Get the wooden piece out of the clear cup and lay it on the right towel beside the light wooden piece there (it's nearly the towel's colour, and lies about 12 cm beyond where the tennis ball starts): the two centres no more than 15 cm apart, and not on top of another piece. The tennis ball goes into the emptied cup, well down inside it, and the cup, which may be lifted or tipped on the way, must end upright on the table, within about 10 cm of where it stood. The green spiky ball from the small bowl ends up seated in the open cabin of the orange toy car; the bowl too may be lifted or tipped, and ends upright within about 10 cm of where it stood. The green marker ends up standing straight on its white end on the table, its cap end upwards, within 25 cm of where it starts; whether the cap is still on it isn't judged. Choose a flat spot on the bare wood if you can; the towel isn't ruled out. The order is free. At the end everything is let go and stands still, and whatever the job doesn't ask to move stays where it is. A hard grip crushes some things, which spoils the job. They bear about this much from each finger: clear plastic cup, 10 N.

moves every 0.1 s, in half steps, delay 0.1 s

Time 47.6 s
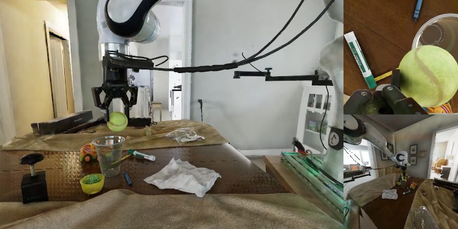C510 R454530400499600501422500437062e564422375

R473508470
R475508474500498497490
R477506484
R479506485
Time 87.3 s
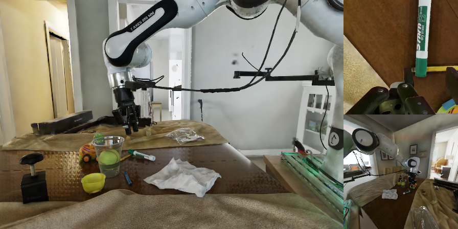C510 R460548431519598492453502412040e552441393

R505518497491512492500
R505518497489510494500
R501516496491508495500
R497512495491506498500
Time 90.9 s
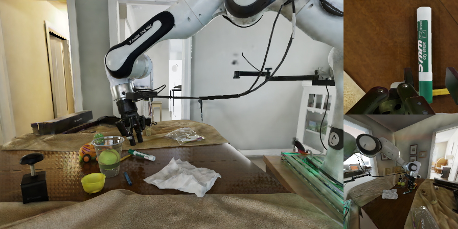C510 R464559428525596486448501415040e549446395

R501538498
R498532499
R498530499
R497530500
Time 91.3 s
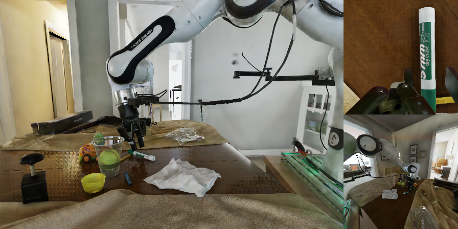C510 R466563427524596486448501414040e549447395

R497526500
R496526499
R496524499
R494520501
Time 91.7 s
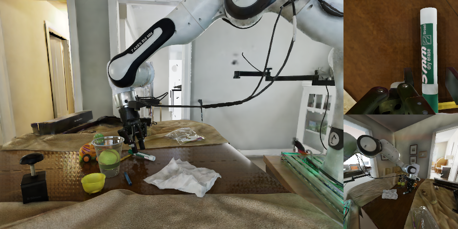C510 R466566427524596486448501414040e549447395

R493518502
R493514502
R493512502
R493512502
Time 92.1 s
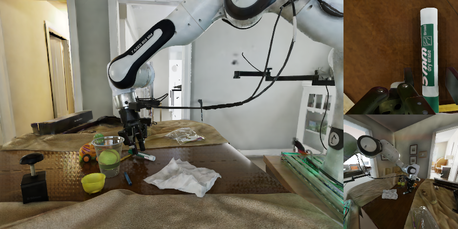C510 R467567427524596486448501414040e549447395

R493512502
R494510501
R496508499
R498504499
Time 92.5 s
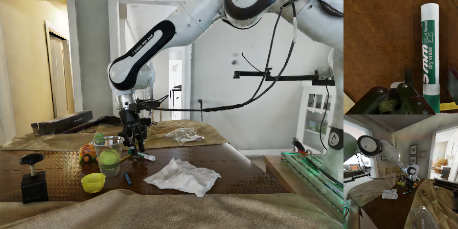C510 R466568427523596487448500415040e549447395

hold
hold
hold
R502498504
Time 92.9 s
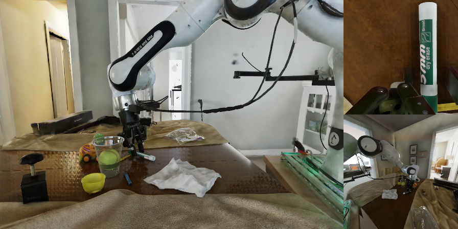C510 R465568427522597487448500414040e549448395

R500498503
hold
hold
hold
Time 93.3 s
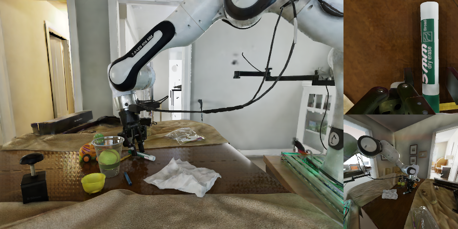C510 R466568427522597487448501415040e549448395

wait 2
R500498500500500500468
R500498500500500500468
R500498500500500500471
R500498500500500500481
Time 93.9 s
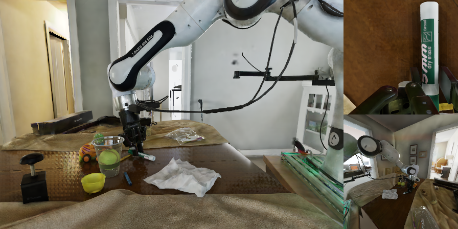C510 R466568427522597487448501415027e548448395

R500498500500500500490
R500498500500500500491
R500498500500500500491
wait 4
R500490500
R500484500
R503468500497498503490
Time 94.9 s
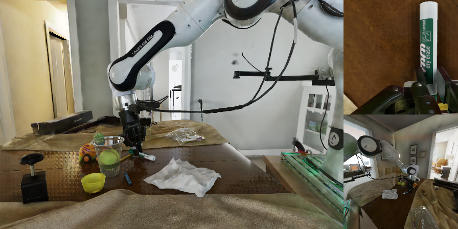C510 R465568427522597487448501415018e549447395

R504456498498496506490
R509450495496488515490
R516450493494484523490
R523458490492478532490
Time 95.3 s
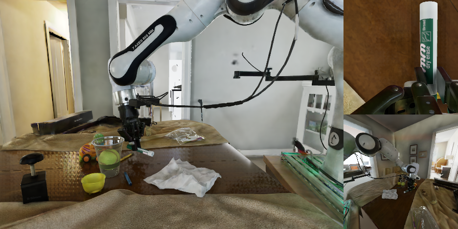C510 R464564428519597488450499413018e550445394

R531466487491474539490
R535470482489470542490
R538470479490468544490
R537468476490468544490
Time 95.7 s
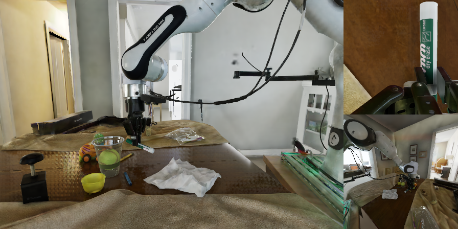C510 R464559428501599486465487407018e557434395

R536466478490468544490
R534464476490468544490
R532464480492468545490
R531464481493468543490
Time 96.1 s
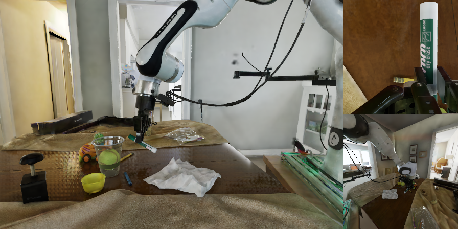C510 R467556426481596479484476404018e566426399

R528464481495468545490
R525466485495468545490
R523468485496468546490
R521472486496468546490
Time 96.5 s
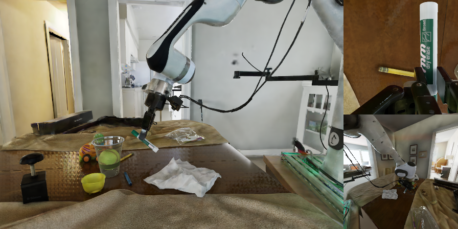C510 R469553425466590472503471404018e573422403

R520476488496468546490
R520480488496468546490
R514482489496470546490
R511486486493468546490
